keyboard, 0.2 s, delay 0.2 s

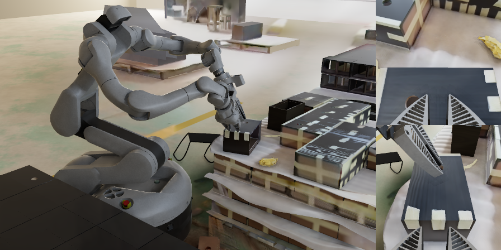R 213 718 1918, 27 71 65, 92 1 -40, 32. L 269 711 2055, 46 87 -20, -39 0 -92, 25. Camera 861, 0 34 94, 100 0 0

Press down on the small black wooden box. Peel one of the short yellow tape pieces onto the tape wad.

R> d2 f1 w3 L> d1 f1
